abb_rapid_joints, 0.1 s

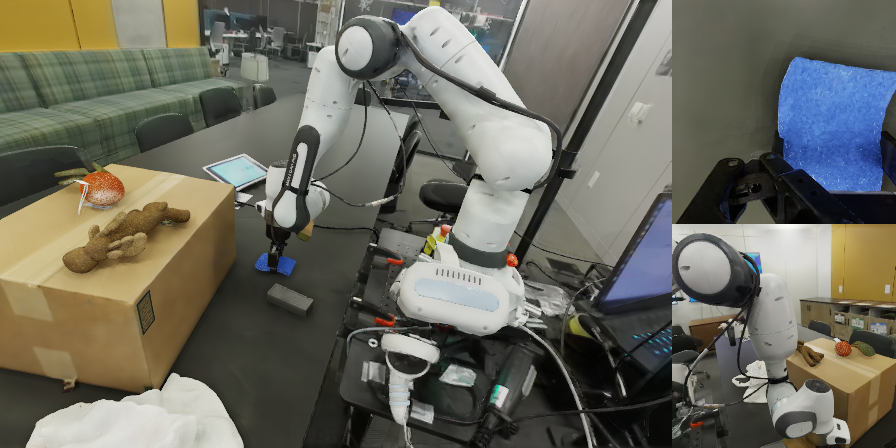R joints -14 54 1 -120 -5 176 -22, 500 -102 9, 0 1 -100, -23 97 1, 65. Camera 170 656 685, 18 -84 -52, -95 -29 14
MoveAbsJ [-13.6,54.2,0.9,-120.2,-4.8,175.7,-21.6], vmax, fine, tool0;
g_MoveTo 64.9;

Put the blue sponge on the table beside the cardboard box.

MoveAbsJ [-13.2,54.3,0.7,-120.1,-4.6,175.8,-21.3], vmax, fine, tool0;
g_MoveTo 25.3;
